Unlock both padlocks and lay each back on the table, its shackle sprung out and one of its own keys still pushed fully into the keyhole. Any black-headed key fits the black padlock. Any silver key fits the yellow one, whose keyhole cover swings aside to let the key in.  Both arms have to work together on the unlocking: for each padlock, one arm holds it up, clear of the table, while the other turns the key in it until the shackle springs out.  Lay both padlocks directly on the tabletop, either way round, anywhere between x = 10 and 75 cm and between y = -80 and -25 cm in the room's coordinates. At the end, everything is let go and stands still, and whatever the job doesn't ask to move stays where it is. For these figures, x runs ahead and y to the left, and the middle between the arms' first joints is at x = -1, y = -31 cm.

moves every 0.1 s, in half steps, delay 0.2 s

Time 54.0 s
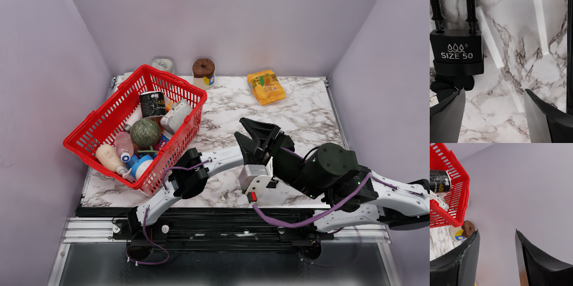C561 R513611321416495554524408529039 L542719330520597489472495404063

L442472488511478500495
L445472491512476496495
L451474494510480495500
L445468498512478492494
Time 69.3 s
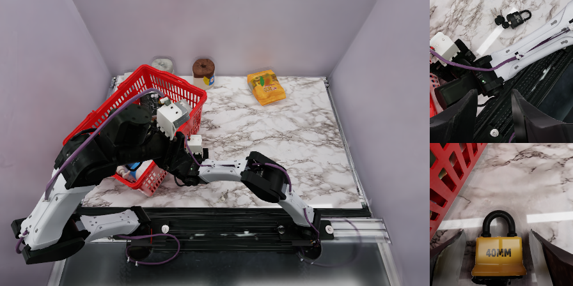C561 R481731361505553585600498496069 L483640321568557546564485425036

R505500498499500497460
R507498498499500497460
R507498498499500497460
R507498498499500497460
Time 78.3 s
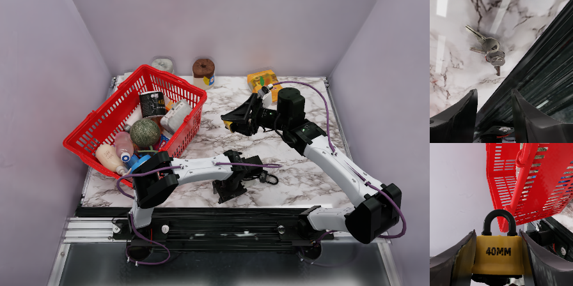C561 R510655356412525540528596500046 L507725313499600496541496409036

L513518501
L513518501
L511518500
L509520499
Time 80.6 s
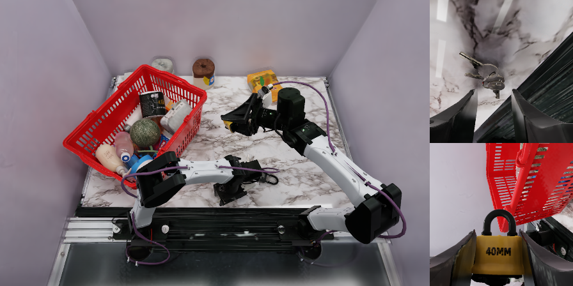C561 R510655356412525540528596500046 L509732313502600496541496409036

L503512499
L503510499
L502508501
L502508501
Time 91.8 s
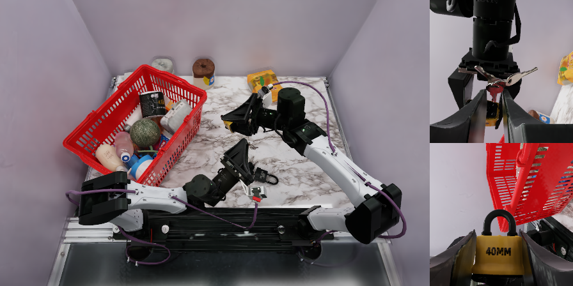C561 R510655356412525540528596500046 L527655335572469563538592502016

hold
L499502508495498507490
L499502514493496512490
L498500516490496513490
L492486516492496503490
L487474516495498496490
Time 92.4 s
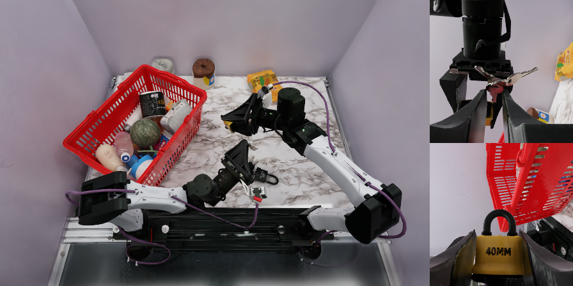C561 R510655356412525540528596500046 L528658336573475564532595501016

L489470513497498490490
L489470513498500488490
L488468508498500488490
L489468506498502488490
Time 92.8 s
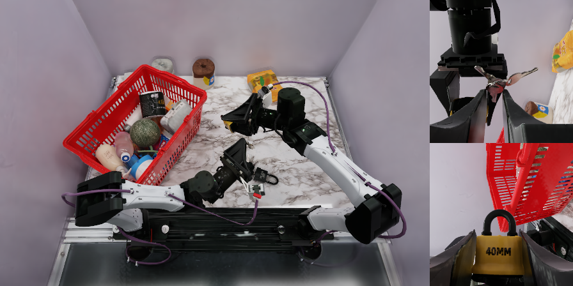C561 R510655356412525540528596500046 L527660338573480565527596500016

L490468503498500488490
L493470502498502488490
L494472500498500488490
L496472500498500488490
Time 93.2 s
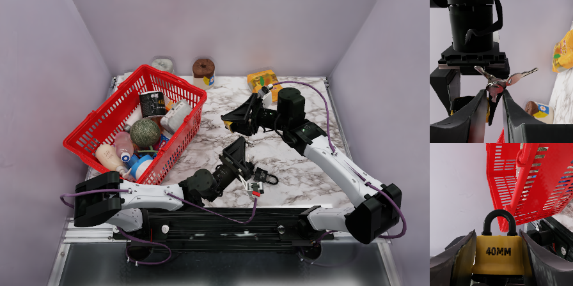C561 R510655356412525540528596500046 L526659339573480565527596499016

L493472502498500488490
L494472500500500489490
L496474500500500489490
L497480501500500494490
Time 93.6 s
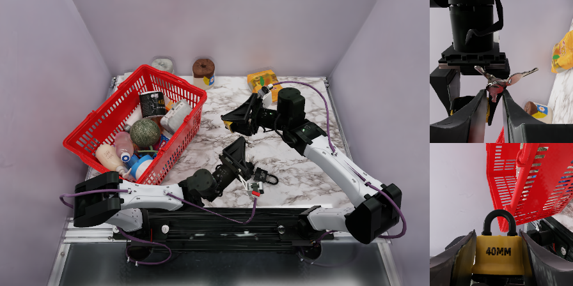C561 R510655356412525540528596500046 L526658339573480565528596498016

L499490502
L499496502
hold
hold
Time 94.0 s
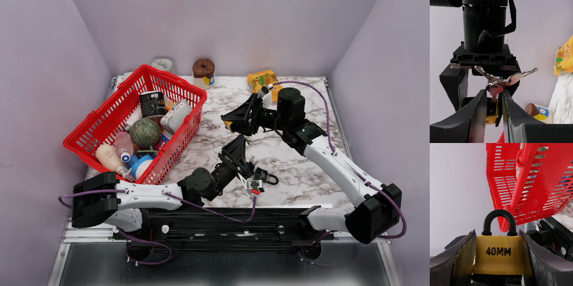C561 R510655356412525540528596500046 L526656339572477565532595498016

hold
L497500501
L493502502
L492502503
L491502505
L493506506
L494510504
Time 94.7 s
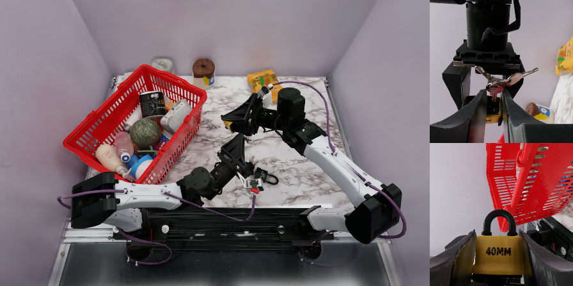C561 R510655356412525540528596500046 L525655340572476566533595499016

L494514504
L494516504
L493518506
L493522508
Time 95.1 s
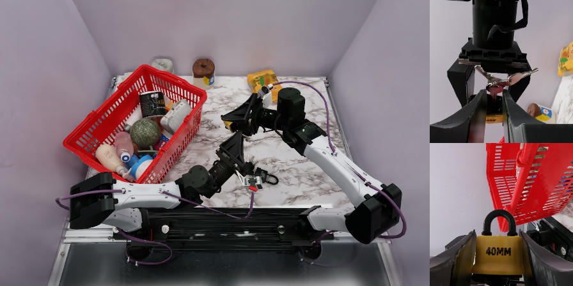C561 R510655356412525540528596500046 L524653341572475565534594499016

L490524509498498506490
L489526511497498507490
L487528512497496507490
L485528516497496507490
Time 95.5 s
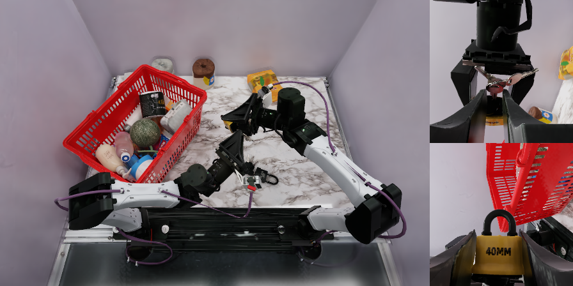C561 R510655356412525540528596500046 L524652341573474563535594499016

L483530515497494507490
L483532517497494507490
L480534518494492509490
L479536520494492509490
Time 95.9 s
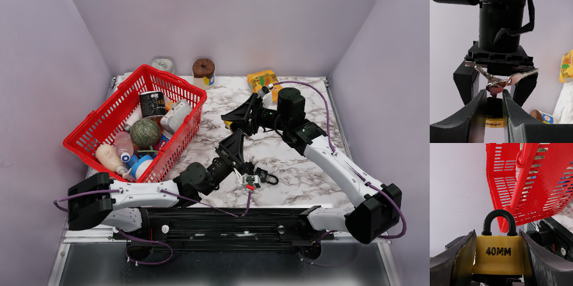C561 R510655357412525540528596500046 L524651341574473562535594499016

L477536521494490509490
L476536523494490509490
L473538524494488509490
L472538528494488509490
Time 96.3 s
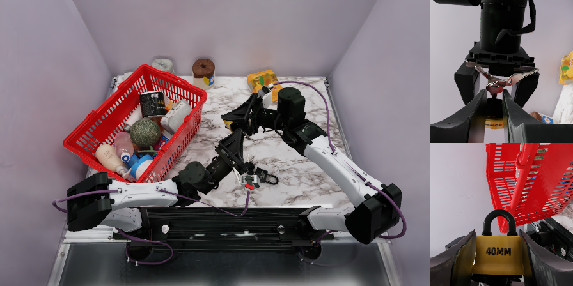C561 R510655357412525540528596500046 L524651341575473560535594498016

L473538526494488509490
L473538526494486509490
R500500496 L500500500500500500490
hold
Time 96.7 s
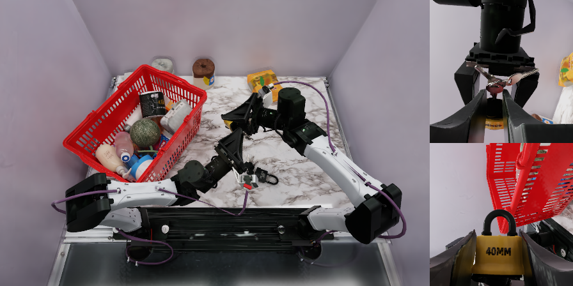C561 R510655357412525541528596500046 L524651341576473559535594498016

hold
L497500503
L506500491
L513498484
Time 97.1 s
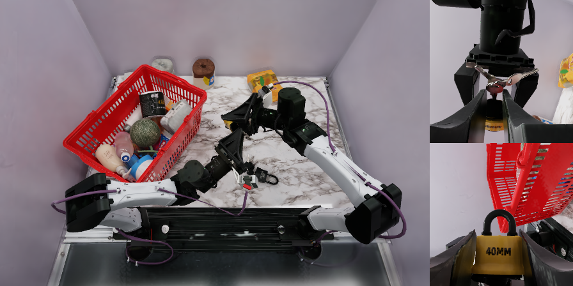C561 R510655357412525540527596501046 L524651341577473558535594498016

L516496481
L514508482499494504490
R500500504 L514524486499492508490
R500500506 L513534488498490510490
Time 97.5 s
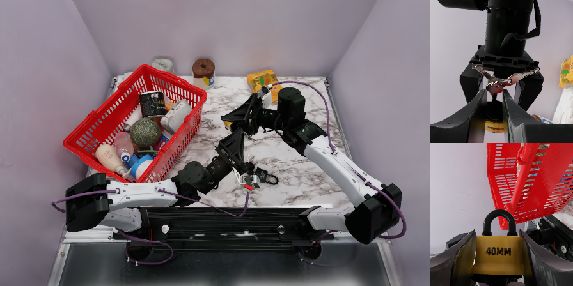C561 R510655356411525538527596500046 L524649340575471560537593498016

R502500507 L513538488497490512490
R502500507 L511534487498490510490
R502500507 L509530488501488509490
R500498504 L508528490501490509490
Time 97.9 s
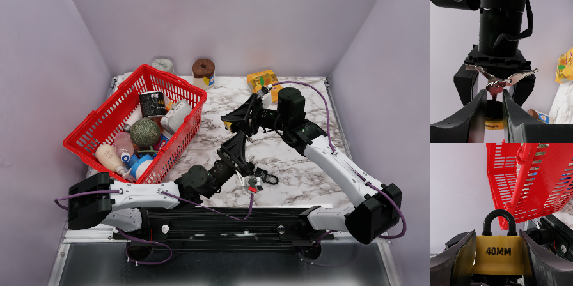C561 R510655356411525538527596500046 L525651339573474563536593497016

R500498504 L509522493502494507490
R501498503 L507514492502496507490
L507510492504498506490
L508510490504500506490
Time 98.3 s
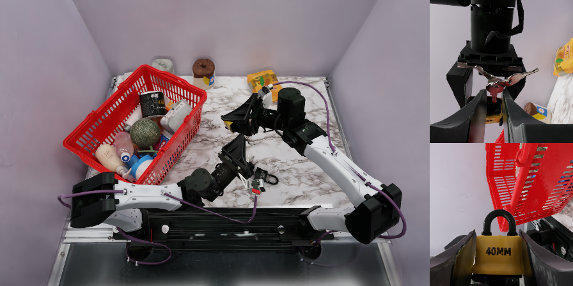C561 R510655356412525540528596500046 L525654338571476566534594497016

L510510491504500506490
L510510491
L507508494
L503504499
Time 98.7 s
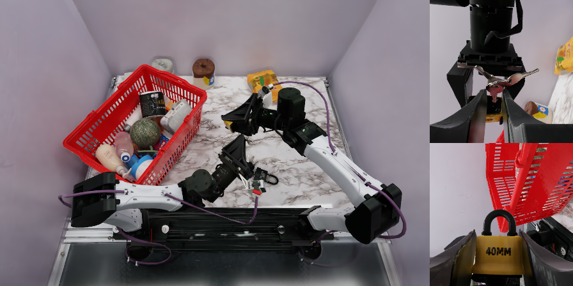C561 R510655357412526540528596500046 L526654338571476567533594498016

hold
hold
L497500503500502500490
L493500508500504500490
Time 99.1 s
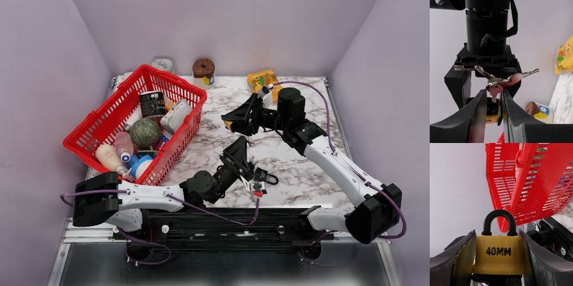C561 R510655357412525540528596500046 L526655337571477566532595499016

L490502509
L490502509
L488502508
L489502506
L490504503
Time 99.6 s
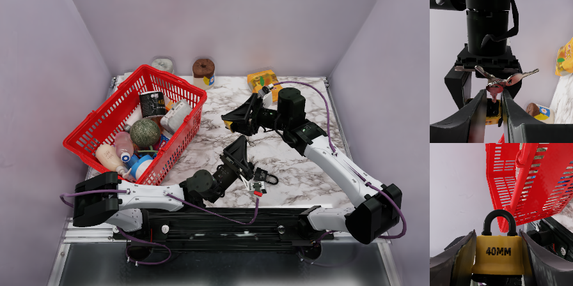C561 R510655357412525540528596500046 L526655338571476566532595499016

L490506503
L490506505
L490508505
L492508503
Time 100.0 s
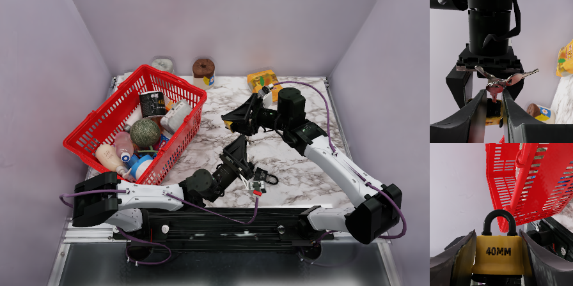C561 R510655357412525540528596500046 L526654338572476565532595500016

L497512501
L503514499
L502514501
L502510501
